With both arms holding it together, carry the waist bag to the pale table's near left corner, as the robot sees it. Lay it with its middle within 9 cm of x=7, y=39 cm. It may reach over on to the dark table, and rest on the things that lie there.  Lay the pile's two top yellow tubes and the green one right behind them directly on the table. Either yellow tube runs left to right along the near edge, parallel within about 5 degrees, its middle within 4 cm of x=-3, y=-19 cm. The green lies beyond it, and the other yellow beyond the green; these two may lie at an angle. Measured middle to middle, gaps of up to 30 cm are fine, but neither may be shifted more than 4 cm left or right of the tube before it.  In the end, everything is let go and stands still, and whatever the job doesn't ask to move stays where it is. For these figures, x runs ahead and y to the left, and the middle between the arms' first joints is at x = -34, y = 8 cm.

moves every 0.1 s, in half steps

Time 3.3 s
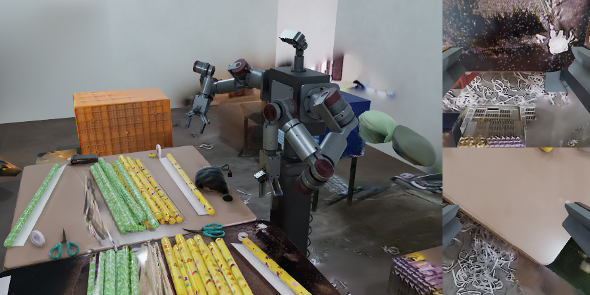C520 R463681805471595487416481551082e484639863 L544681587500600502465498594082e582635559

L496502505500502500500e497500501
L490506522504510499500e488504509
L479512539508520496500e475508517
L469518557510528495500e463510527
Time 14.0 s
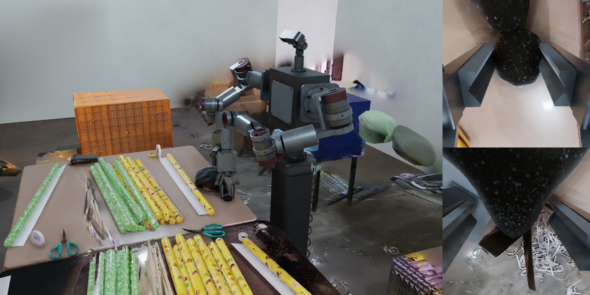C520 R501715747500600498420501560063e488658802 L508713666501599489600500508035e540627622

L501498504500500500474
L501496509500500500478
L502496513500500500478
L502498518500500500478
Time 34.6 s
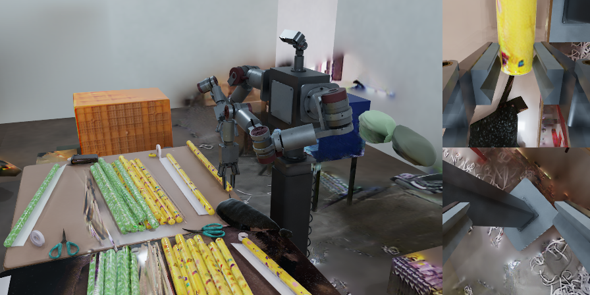C520 R516684782526579445416546528070e517663861 L510707681500600499594500534026e540627627

L501518498
L500518500
L500516500
L500508500500500500514e498494495
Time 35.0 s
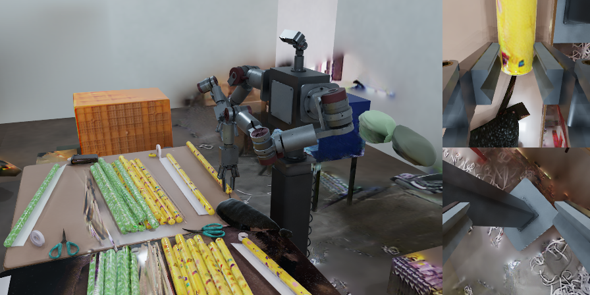C520 R516684782526579445416546528070e517663861 L510710681500600499594500534026e540628627

L500502500500500500511e496490494
L499500497500500500509
hold
hold
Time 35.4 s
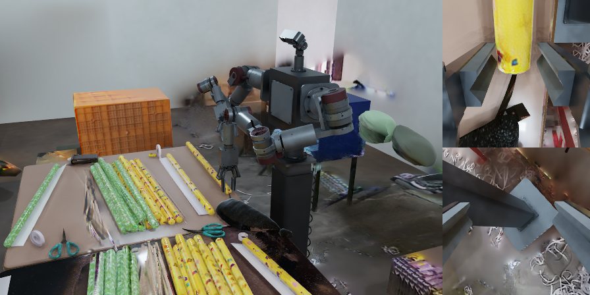C520 R516684782526579445416546528070e517663861 L510711681500600499594500534036e540627626

hold
L500492500
L500484500
L500466500500500500508
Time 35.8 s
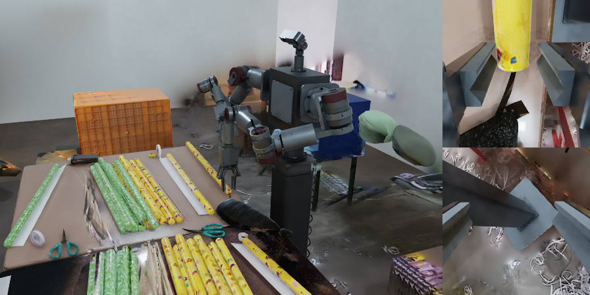C520 R516684782526579445416546528070e517663861 L510709681500600499594500534037e539626626

L498452499500500500508
L488434487499502502506
L477422475
L461418456e485436471
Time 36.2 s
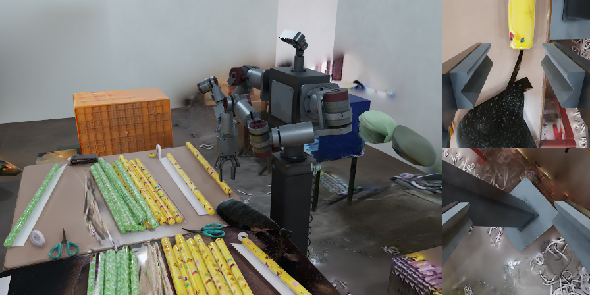C520 R516684782526579445416546528070e517663861 L507695677500600499595500533043e537618624

L449418441e487434466
L438422429
L437428426
L461458456
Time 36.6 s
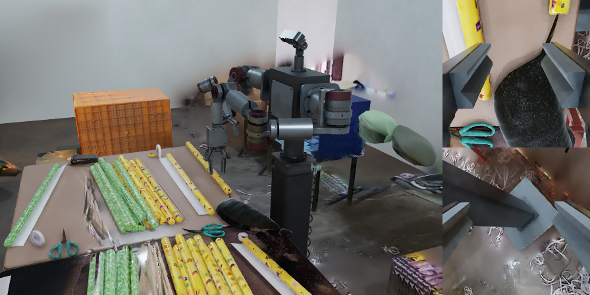C520 R516684782526579445416546528070e517663861 L496681664499600499594501533043e535608619

L487484489
hold
hold
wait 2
L486506493501498503500e500504494
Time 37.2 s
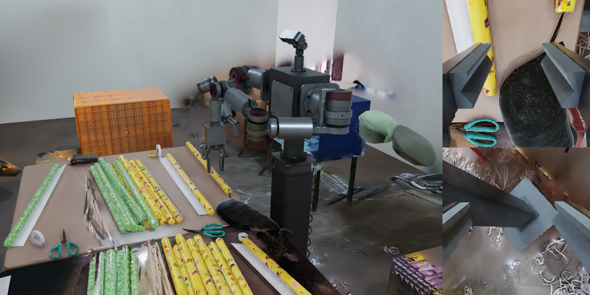C520 R516684782526579445416546528070e517663861 L495679663499600499594501533043e535607617

L444522472502492511500e502510482
L395540437501486522500e505518468
L358550394497484531500e507526456
L340552353491484537500e511530446
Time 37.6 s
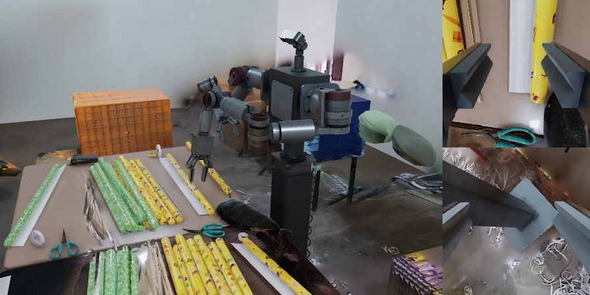C520 R516684782526579445416546528070e517663861 L471687648481598498590518541043e537610611

L342548320484488539500e513530445
L362538304478492537500e517530447
L392528310475496529500e517528453
L425518343477500522500e515522465
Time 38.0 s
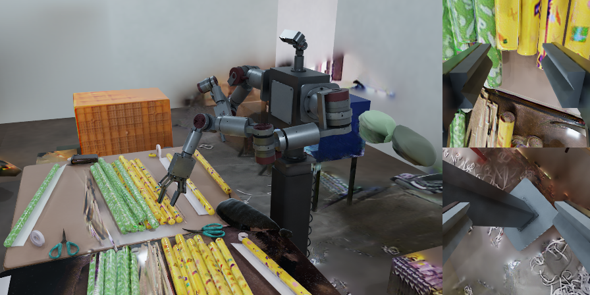C520 R516684782526579445416546528070e517663861 L444694611458589483580545539043e539616601

L460508403485500514500e511514476
L487504459494500504500e503506491
L497502490
hold
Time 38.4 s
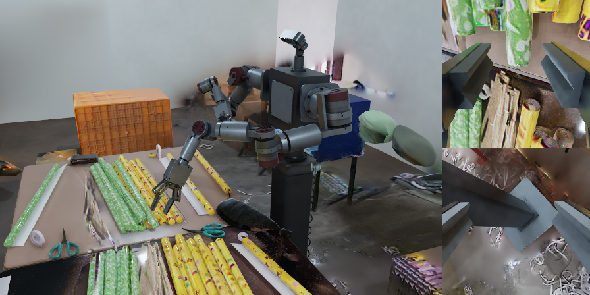C520 R516684782526579445416546528070e517663861 L441694602455587478579550536043e541617599

hold
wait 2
L496510499500500500495
L492522497499498502495
L491528497
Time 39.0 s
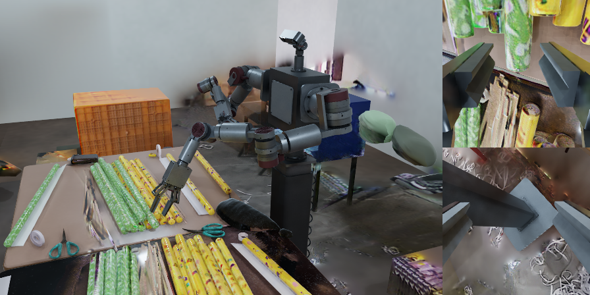C520 R516684782526579445416546528070e517663861 L440697602454586478578551537039e540618600

L494524498
L492522497
L489524494
L491520497
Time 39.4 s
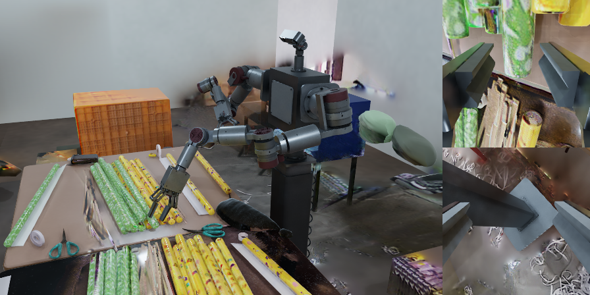C520 R516684782526579445416546528070e517663861 L438701600454586478578551537039e540620604

L492518499
L490518499
L494516500
L496512501
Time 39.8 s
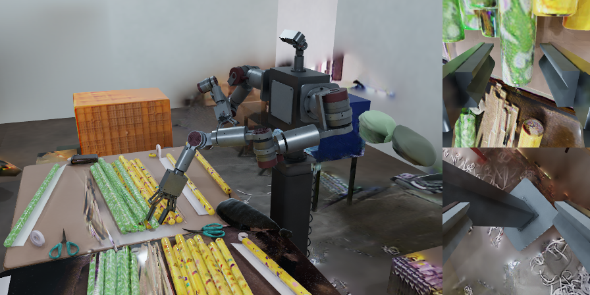C520 R516684782526579445416546528070e517663861 L436704600454586478578551537039e539622608

L498506499500500500461
L499502502500500500461
L500500500500500500473
L500500500500500500474
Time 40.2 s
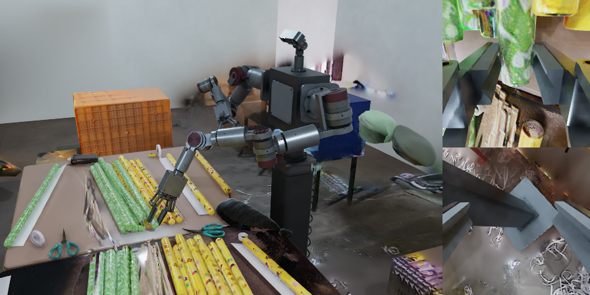C520 R516684782526579445416546528070e517663861 L436705600454586478578551537026e539622609

L500500500500500500475
L500500500500500500475
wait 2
L500496500
L500492500
L500478500
L500466500
L505444504
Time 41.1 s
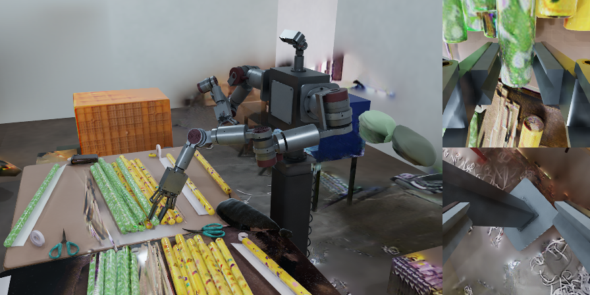C520 R516684782526579445416546528070e517663861 L437701601455587478579550536026e539620606

L512426508
L522414516
L530410528
L541412538
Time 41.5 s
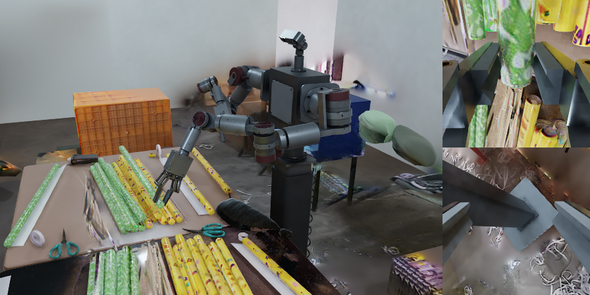C520 R516684782526579445416546528070e517663861 L443684607455587478578550537026e540612599

L547412547
L551418552
L554422558
L558426563
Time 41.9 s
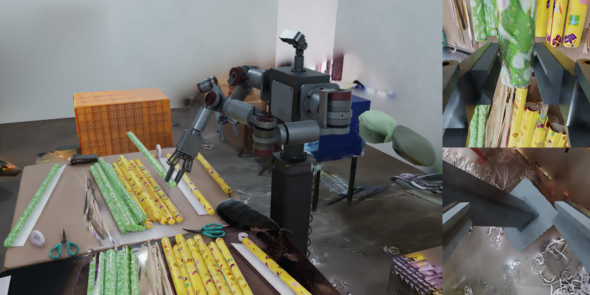C520 R516684782526579445416546528070e517663861 L454668617455586478578550537026e540606596

L559426568
L532454541
L508484513
hold
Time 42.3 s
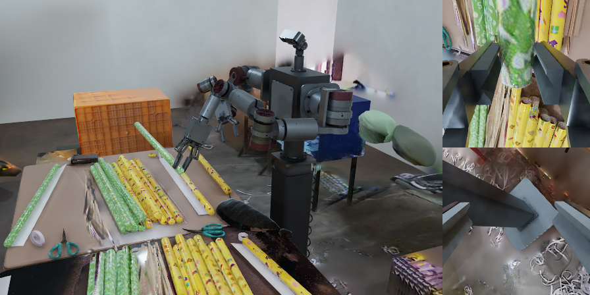C520 R516684782526579445416546528070e517663861 L459660625454586478578551536026e539602599

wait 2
L511522523503502492490e495506515
L539574586510506478490e486522552
L584628664519510460490e478542596
L629656714521512448490e484558628
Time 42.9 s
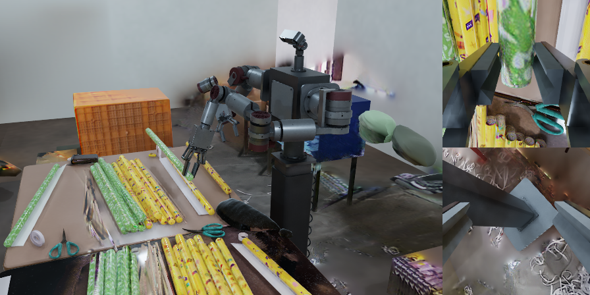C520 R516684782526579445416546528070e517663861 L471678646472595487587531537026e537607610

L662650724521512446490e495560638
L661616696519510452490e509554618
L616568627511508468490e511534581
L551526554505504487490e507514534
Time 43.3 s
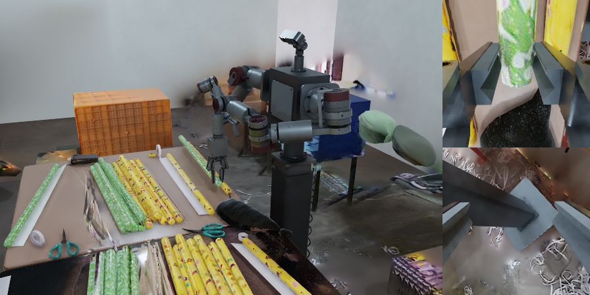C520 R516684782526579445416546528070e517663861 L498699679500600499594501533026e537616630

L510506512
hold
hold
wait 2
L500512500
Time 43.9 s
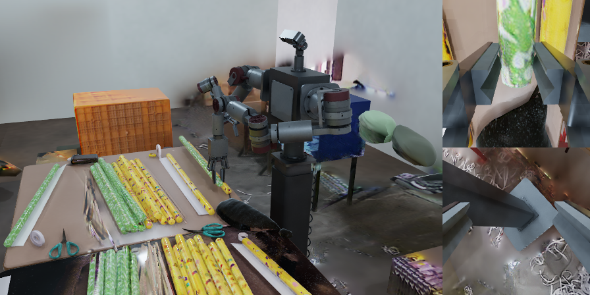C520 R516684782526579445416546528070e517663861 L498699679500600499594500534026e537617631

L500524500
L500528500
L502530501
L502532501
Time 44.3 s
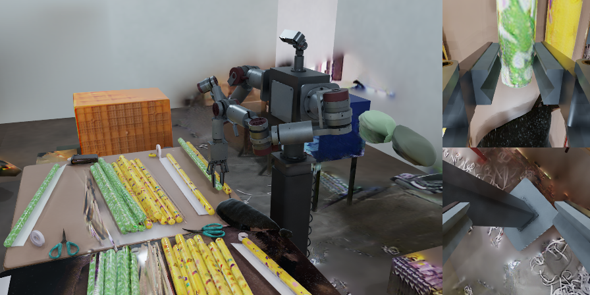C520 R516684782526579445416546528070e517663861 L497704679500600500594500534026e538619631

L501530498e501502498
L501526498e499498497
L499522497
L500518500
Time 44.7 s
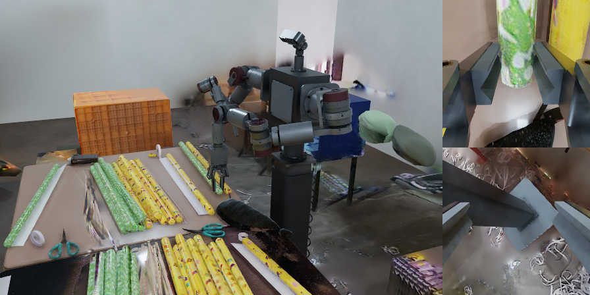C520 R516684782526579445416546528070e517663861 L498709680500600500594500534026e538620631

L500514500
L500508500500502500514
L500502500500500500511
L500500500500500500509
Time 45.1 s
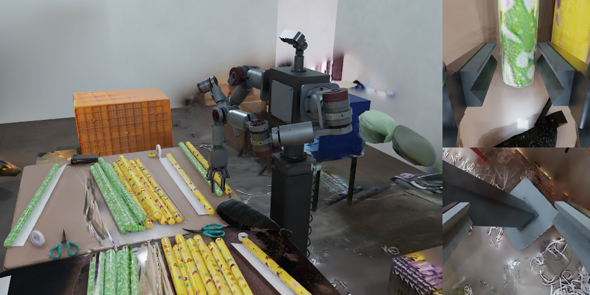C520 R516684782526579445416546528070e517663861 L498711680500600500594500534035e538621631

hold
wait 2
L500492500
L501484498
L501466498500500500508
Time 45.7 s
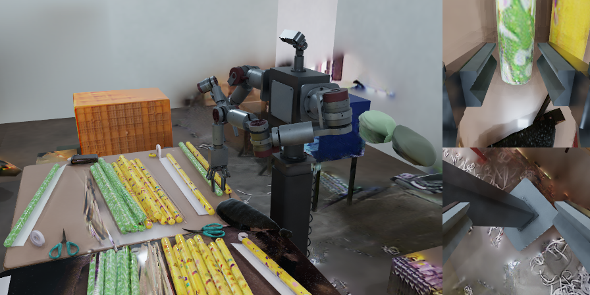C520 R516684782526579445416546528070e517663861 L498709679500600499594500533037e538620631

L500452500500500500508e491460495
L487434489500500500506e488446492
L475420474
L459418455
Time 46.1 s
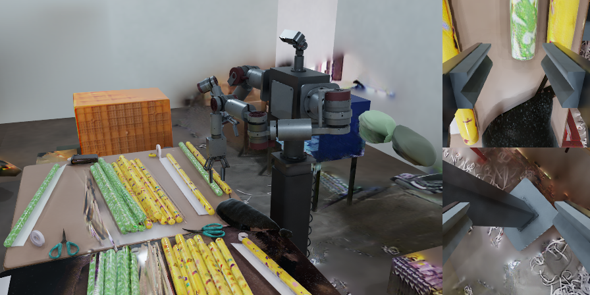C520 R516684782526579445416546528070e517663861 L495696676501600499594499533043e536611629

L447420441
L440424432
L438426429
L464456459
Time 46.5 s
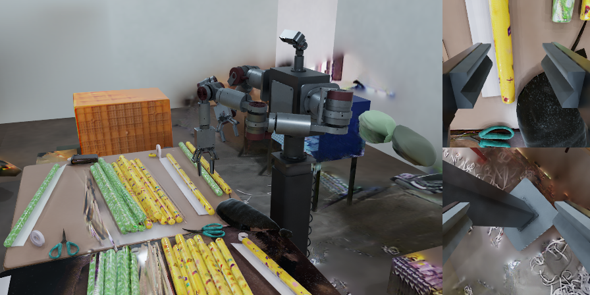C520 R516684782526579445416546528070e517663861 L484681662500600499594500534043e536602628

L491484490
L501500503
hold
hold
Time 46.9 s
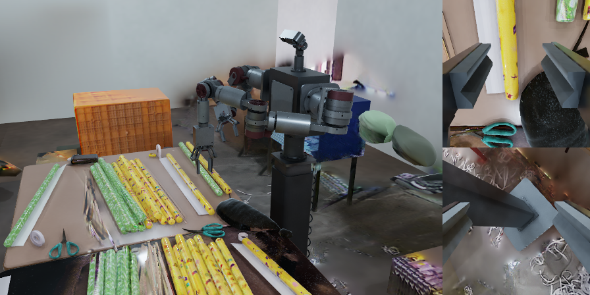C520 R516684782526579445416546528070e517663861 L483680662500600499594500534043e536601628

hold
hold
L478508479497496508500e498506487
L418530426491490524500e498522459
L358550362485484541500e499540432
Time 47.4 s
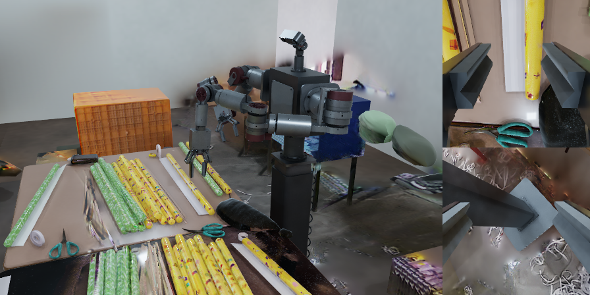C520 R516684782526579445416546528070e517663861 L471683653487599495592513537043e536603623

L337556316480484550500e506552413
L352550309476490549500e512556409
L391538337478498539500e518550421
L439524397486502522500e514532448
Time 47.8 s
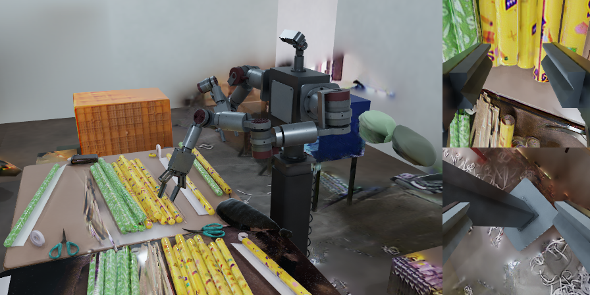C520 R516684782526579445416546528070e517663861 L444692619458589480580546537043e537613608

L479512457495500509500e507514475
L498504489
hold
hold
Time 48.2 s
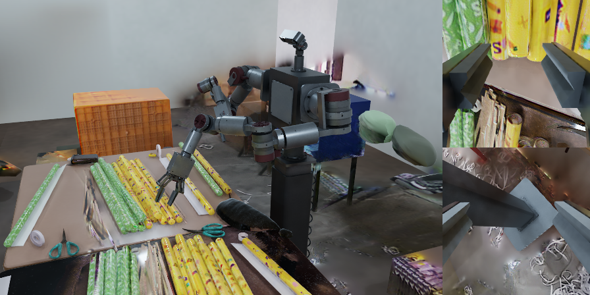C520 R516684782526579445416546528070e517663861 L443693616457588479580548537043e538615605

hold
L494510498500500500495
L491520497500500500495
L489528494
L492522499
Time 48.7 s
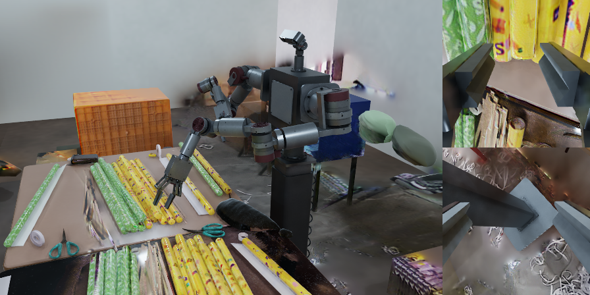C520 R516684782526579445416546528070e517663861 L441696615456587479579549537039e538616607

L492522499
L491524497
L492522497
L492518497
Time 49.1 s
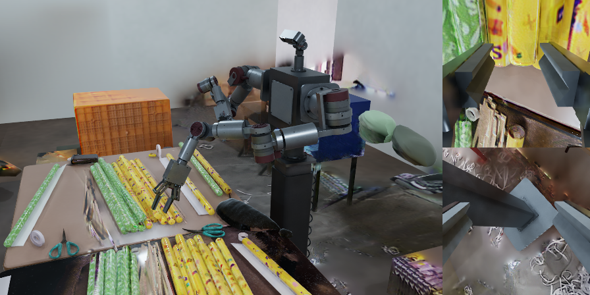C520 R516684782526579445416546528070e517663861 L439700614456587479579549537039e538618611

L492518499
L494516500
L496512501
L498506499500500500477
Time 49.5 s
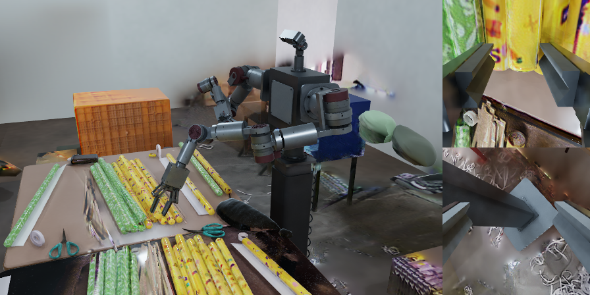C520 R516684782526579445416546528070e517663861 L438703613456587479579549537035e538619614

L499502502500500500477
L499500502500500500486
L500500500500500500492
L500500500500500500493
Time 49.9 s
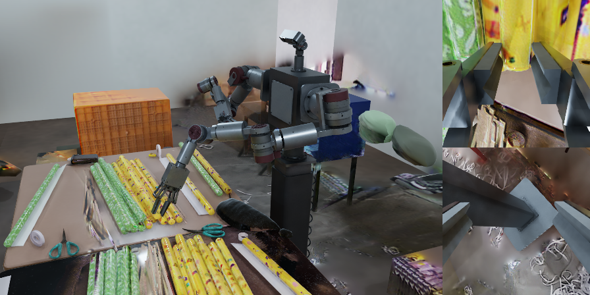C520 R516684782526579445416546528070e517663861 L438703613456587479579549537024e538619614

L500500500500500500493
hold
L500498500
L501492496
L503488492
L509490482
L511494474
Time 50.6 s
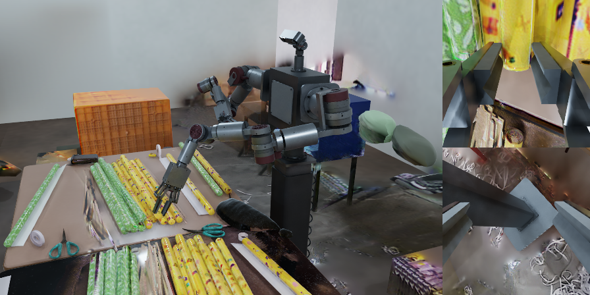C520 R516684782526579445416546528070e517663861 L439702612456588479580548537024e538619610

L510498472
L510500472
L512504472
L513506471
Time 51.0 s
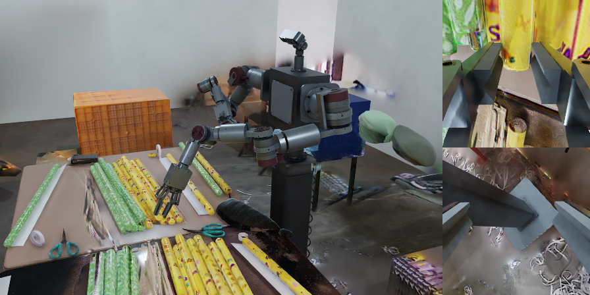C520 R516684782526579445416546528070e517663861 L441702607456587479579549536024e540619603

L511506476
L509508482
L504508489500500500514
L500506494500500500511
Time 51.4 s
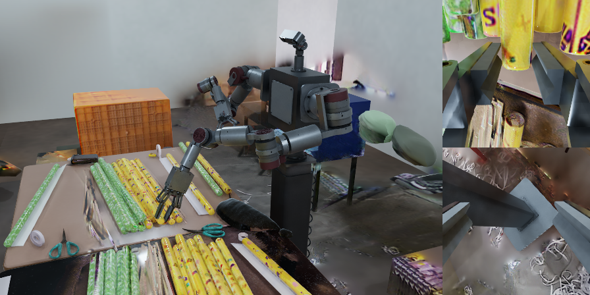C520 R516684782526579445416546528070e517663861 L442703604456587479579549537030e541620600

L496508499500500500507
L494512498
L496510499500500500466
L498506499500500500466
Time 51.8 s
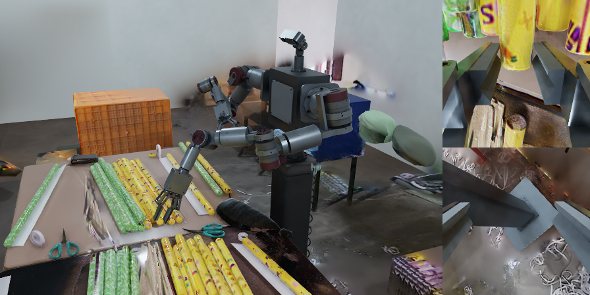C520 R516684782526579445416546528070e517663861 L441705603456587479579549537027e541621601

L500504500500500500474
L499502502500500500474
L499496502500500500474
L500492500
